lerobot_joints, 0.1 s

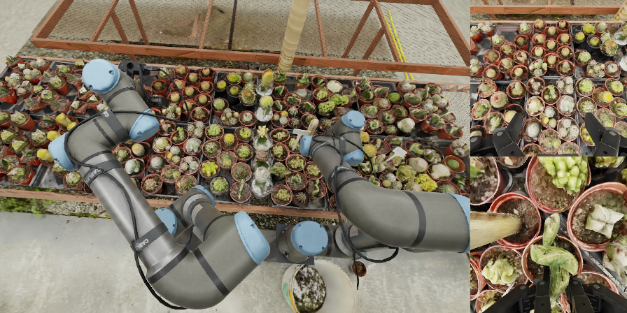R joints -90 -89 -129 -47 97 44, 424 -370 805, 10 10 -99, -68 -72 -14, 22. L joints -46 -54 -110 -85 72 39, 376 329 1133, 49 1 -87, 1 -100 0, 88. Camera -134 4 1767, 46 2 -89, 7 -100 2
{"right_j1.pos": -90.0, "right_j2.pos": -89.0, "right_j3.pos": -129.2, "right_j4.pos": -46.6, "right_j5.pos": 97.4, "right_j6.pos": 43.5, "right_grip.pos": 25, "left_j1.pos": -45.9, "left_j2.pos": -53.9, "left_j3.pos": -109.8, "left_j4.pos": -84.9, "left_j5.pos": 71.9, "left_j6.pos": 39.5, "left_grip.pos": 100}

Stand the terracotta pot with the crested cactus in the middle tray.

{"right_j1.pos": -90.0, "right_j2.pos": -89.3, "right_j3.pos": -129.5, "right_j4.pos": -46.0, "right_j5.pos": 97.4, "right_j6.pos": 43.6, "right_grip.pos": 0, "left_j1.pos": -45.9, "left_j2.pos": -53.9, "left_j3.pos": -109.8, "left_j4.pos": -84.9, "left_j5.pos": 71.9, "left_j6.pos": 39.5, "left_grip.pos": 100}
